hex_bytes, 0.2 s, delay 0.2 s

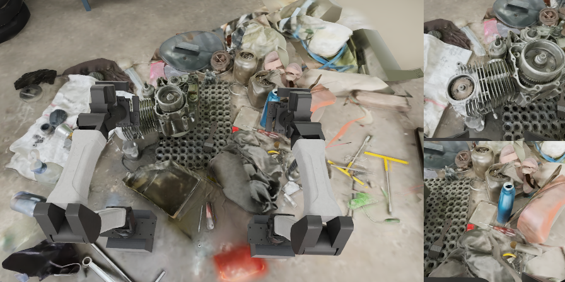R 244 715 471, 2 67 74, 100 0 -3, 73. L -297 716 495, 1 67 74, 100 1 -2, 73. Camera 1073, 1 87 49, 100 -1 0

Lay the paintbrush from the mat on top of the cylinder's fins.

8008008008008008000457EE95C8717CD7E3832020
